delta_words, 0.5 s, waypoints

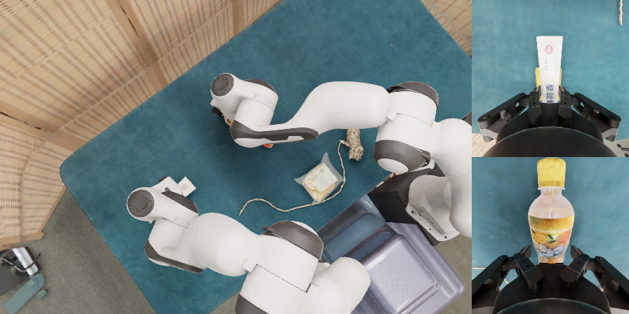R 49 1411 278, 27 95 -17, 52 0 85, 85. L -235 1372 13, 0 100 -1, 67 -1 -74, 38. Camera 1444, 0 99 12, 100 0 0

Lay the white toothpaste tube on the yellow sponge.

R right 1 tipaway 0 L left 2 down 18 away 1 tipaway 0 close 38
